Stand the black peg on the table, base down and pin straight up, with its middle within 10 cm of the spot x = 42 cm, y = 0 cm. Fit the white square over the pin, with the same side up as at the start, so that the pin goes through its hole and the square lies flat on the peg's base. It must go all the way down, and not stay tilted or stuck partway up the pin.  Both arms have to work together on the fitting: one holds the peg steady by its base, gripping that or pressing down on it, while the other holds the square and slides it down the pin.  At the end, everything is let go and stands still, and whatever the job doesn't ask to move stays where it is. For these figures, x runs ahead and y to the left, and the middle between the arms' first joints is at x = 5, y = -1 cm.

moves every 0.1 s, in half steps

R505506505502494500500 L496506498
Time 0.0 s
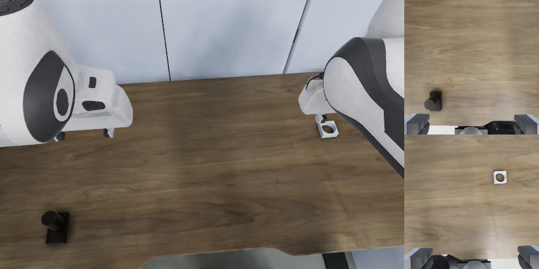C559 R570628334500600499600500507078e578566215 L444628324500600500600500508078e454566205

R509514509504490500500 L491512493
R522532521508474501500 L480530483496500500500
R535552530510462501500 L469546474
R543568540510452501500 L458560467492500499500
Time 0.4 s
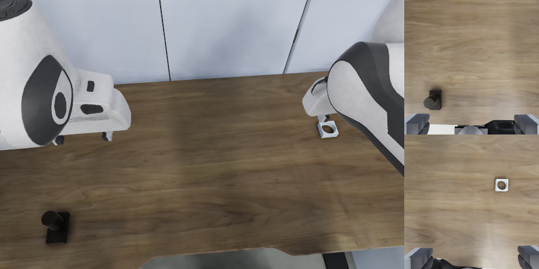C559 R573630337499600504598501519078e579565215 L443631323501600498600500509078e454566205

R547580544510448501500 L450568462492502501500
R545584548510444503500 L449570459494502501500
R544584550510444503500 L449568459494504501500
R542582550510444503500 L451568458494504501500
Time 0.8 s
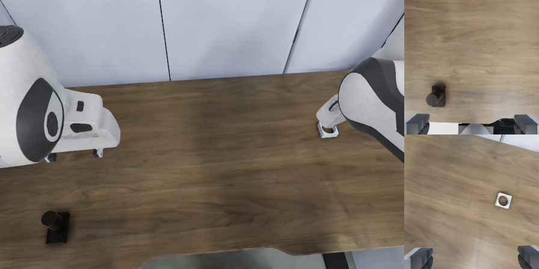C559 R580640343494599511589501545078e583563220 L436641318501600493599500510078e454566205

R542582550510444503500 L451566458494504501500
R542582550510444503500 L451566458494504501500
R542582550507444505500 L451566458494504499500
R542582552507444507500 L453568458494504499500
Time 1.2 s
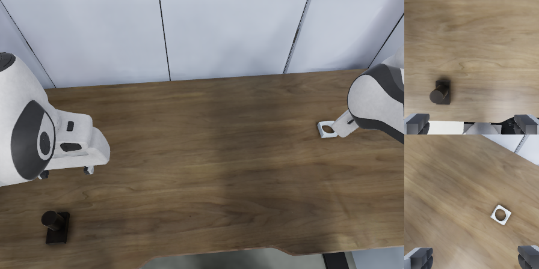C559 R588650349487598515573499568078e587561230 L430650313501599490599500511078e454566205

R540582553507444509500 L453568458494504499500
R537578557507444511500 L453570460492504501500
R539576559505446511500 L451570460492504501500
R541576561505446511500 L450572462490504501500
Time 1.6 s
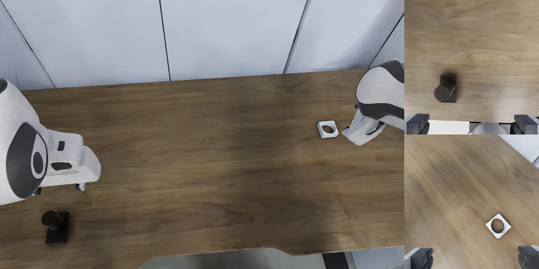C559 R594660355476596514550500586078e591559242 L424658307501599487599500511078e455565205

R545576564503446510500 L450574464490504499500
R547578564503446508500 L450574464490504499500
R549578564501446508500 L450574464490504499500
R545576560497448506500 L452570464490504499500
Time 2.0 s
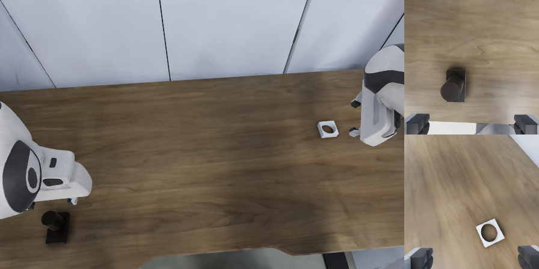C559 R600670362465593511525498597078e588559260 L417667302502599484599500511078e455564209

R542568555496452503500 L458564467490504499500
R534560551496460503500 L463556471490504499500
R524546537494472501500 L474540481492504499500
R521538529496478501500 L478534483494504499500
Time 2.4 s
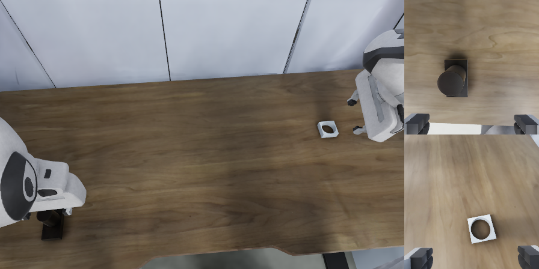C559 R604677368462593503506499600078e579562278 L413673299502598481599500512078e454562214

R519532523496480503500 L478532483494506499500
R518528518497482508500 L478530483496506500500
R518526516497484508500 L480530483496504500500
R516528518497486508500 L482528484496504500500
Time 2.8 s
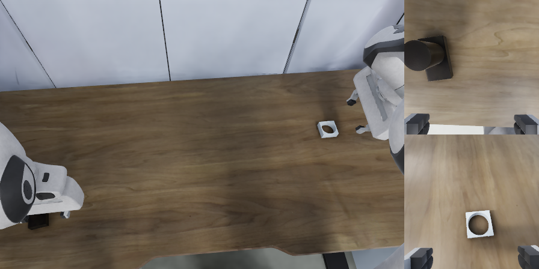C559 R607679369461592500497499600078e576564284 L412676298502598480599500511078e453561216

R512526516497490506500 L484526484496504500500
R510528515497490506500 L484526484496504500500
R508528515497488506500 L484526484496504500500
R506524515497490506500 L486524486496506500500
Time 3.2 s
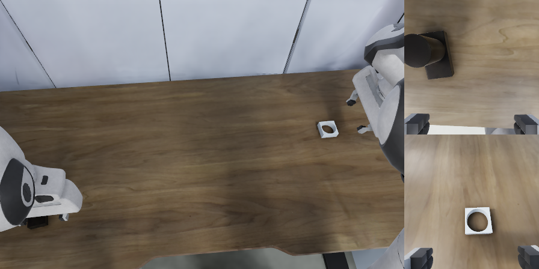C559 R608681371460591497492499600078e575566288 L410678297502598479599500512078e453560218

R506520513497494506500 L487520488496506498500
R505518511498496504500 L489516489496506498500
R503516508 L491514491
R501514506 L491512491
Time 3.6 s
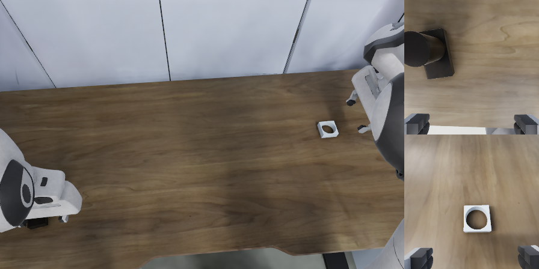C559 R608682371460592496490500600078e575567290 L410678296502598479599500511078e452560219

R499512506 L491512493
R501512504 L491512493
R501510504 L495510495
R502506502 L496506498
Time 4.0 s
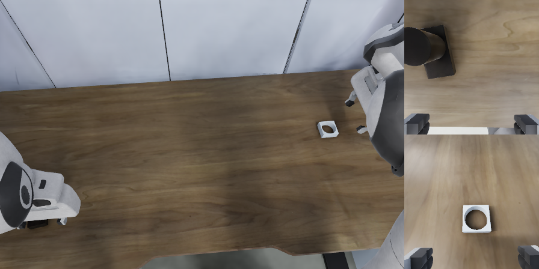C559 R608684372458591495490500599078e575568292 L409680295503597478600499509078e452560220

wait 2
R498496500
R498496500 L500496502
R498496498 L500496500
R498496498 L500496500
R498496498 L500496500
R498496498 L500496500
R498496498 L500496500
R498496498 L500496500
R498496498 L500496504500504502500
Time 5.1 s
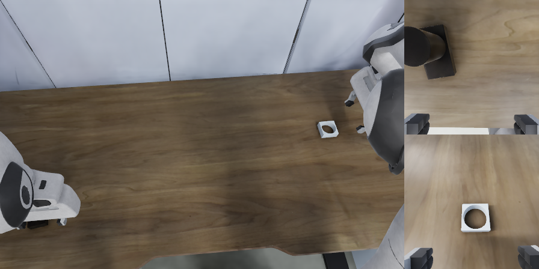C559 R609684372458591495489500599078e574569293 L409680295502597477600500509078e452560221

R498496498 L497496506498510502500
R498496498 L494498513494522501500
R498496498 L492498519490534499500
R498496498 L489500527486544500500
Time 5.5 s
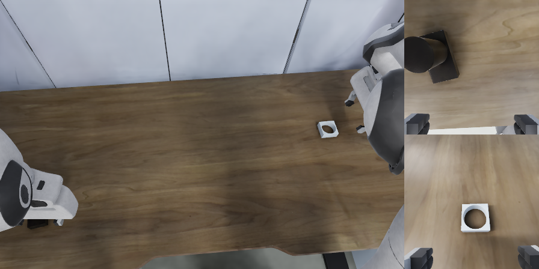C559 R609684372458591495489500599078e575569293 L407679296500597477600500500078e452560221

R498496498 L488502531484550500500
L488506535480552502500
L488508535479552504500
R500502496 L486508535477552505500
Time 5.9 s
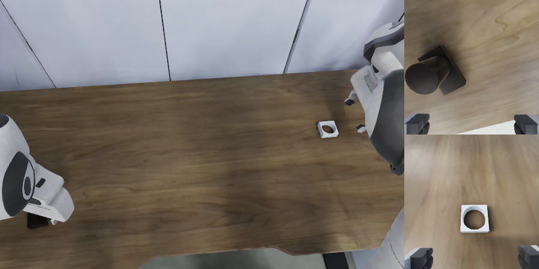C559 R608683373458591496489500599078e575569293 L404679300490596473596501471078e449558227

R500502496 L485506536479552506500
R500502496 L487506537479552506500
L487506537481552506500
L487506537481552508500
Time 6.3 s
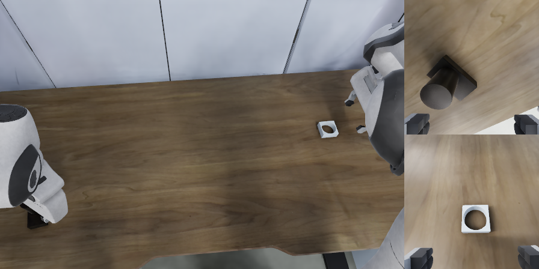C559 R608684372458591495489500599078e575569293 L401679304479593470584502447078e448558232

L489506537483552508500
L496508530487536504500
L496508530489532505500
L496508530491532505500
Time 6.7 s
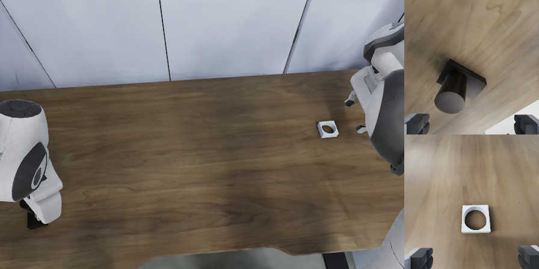C559 R608684372458591495489500599078e575569293 L398678307470590470572501431078e447557235

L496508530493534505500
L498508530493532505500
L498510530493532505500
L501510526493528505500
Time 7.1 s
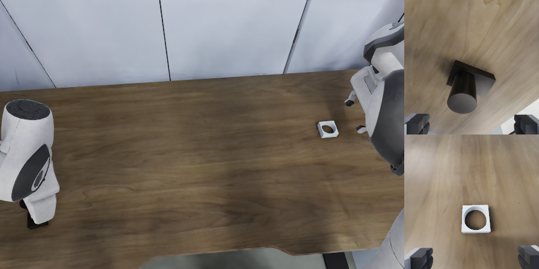C559 R608684372458591496489500599078e575568293 L396678310463589473560501420078e447557237

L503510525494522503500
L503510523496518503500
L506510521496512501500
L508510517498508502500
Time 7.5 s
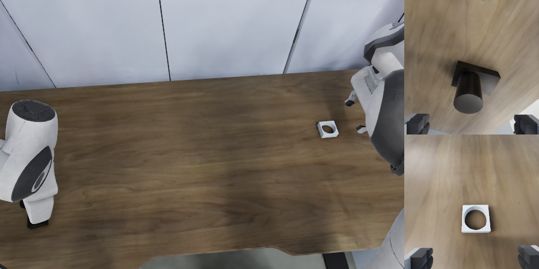C559 R608684372458591496490500599078e575568293 L395678311459588475553501415078e447557237

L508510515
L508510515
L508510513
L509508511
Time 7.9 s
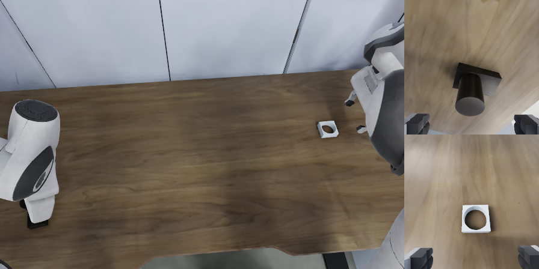C559 R608684372458591496490500599078e575568293 L396679312458588475551500414078e447557238

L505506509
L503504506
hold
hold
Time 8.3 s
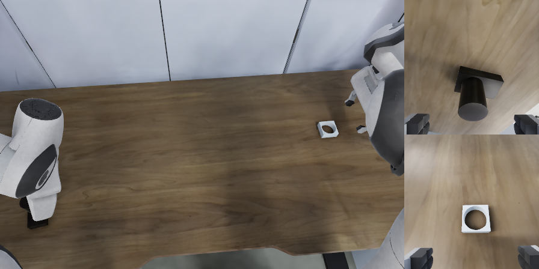C559 R608684372458591496490500599078e575568293 L396680313458587475550499414078e446557240

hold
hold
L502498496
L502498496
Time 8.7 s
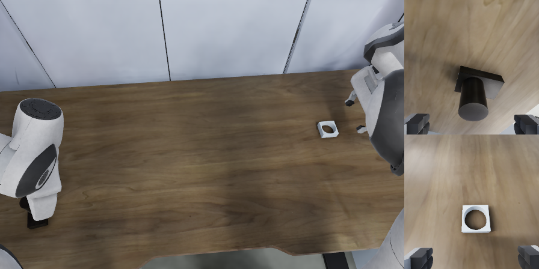C559 R608684372458591496490500599078e575568293 L396680313458587475551500414078e446557241

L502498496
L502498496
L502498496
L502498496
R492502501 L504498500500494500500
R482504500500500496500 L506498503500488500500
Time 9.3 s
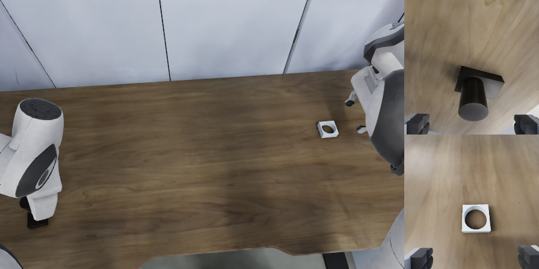C559 R609684372458591495490500599078e575568293 L396680313458587475552500415078e446557241

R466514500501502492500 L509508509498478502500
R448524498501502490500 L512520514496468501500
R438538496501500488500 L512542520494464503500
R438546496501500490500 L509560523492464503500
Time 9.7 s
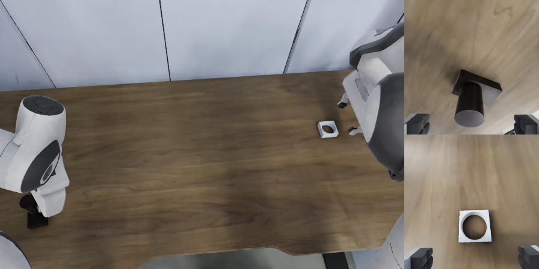C559 R603687372463593496491500600078e573568291 L398681314461587471564503423078e446557244

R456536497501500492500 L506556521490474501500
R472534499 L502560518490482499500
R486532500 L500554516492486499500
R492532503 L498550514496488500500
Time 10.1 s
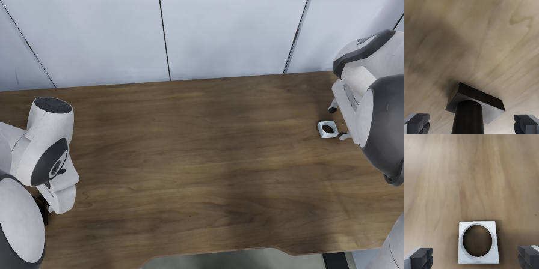C559 R599691371466594496490501599078e571568291 L399689315463586464571501429078e444559255

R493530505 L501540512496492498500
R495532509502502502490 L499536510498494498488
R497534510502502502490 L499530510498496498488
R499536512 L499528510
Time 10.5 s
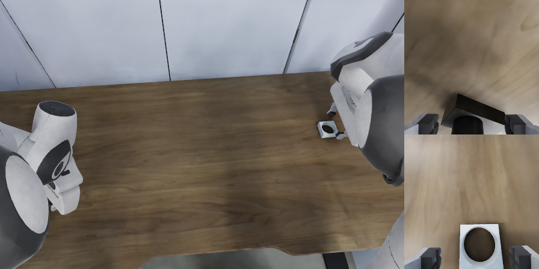C559 R598693370466594496490501600065e571568292 L399693315464586463572501431063e442560260

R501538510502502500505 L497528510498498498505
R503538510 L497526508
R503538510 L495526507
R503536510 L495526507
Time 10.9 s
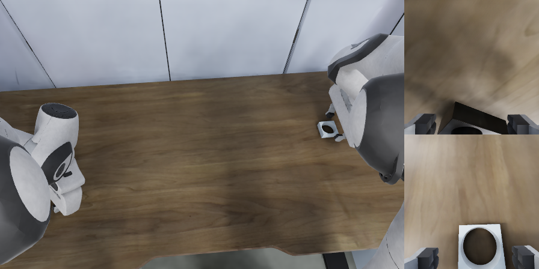C559 R597695370467594496491501600067e570569293 L400696315464586463572500431065e442561263

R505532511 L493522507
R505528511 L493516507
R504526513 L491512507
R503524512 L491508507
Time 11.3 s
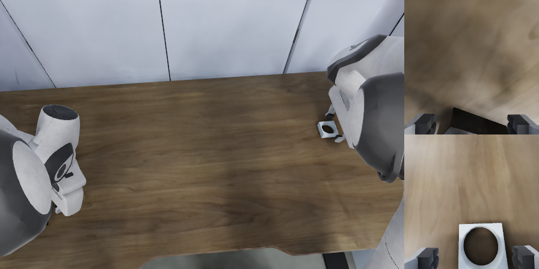C559 R597696370467594496491501600067e570569294 L400697316465586463572500431065e442561264

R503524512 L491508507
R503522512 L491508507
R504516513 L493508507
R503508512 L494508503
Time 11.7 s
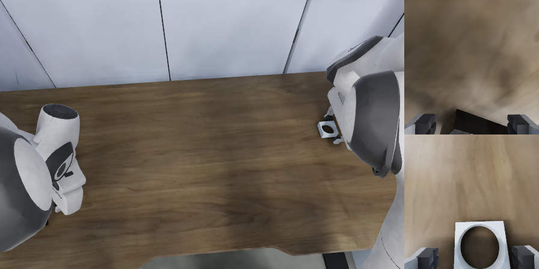C559 R598699371466594497491500600067e569571296 L399698316465586462572500431065e441561265

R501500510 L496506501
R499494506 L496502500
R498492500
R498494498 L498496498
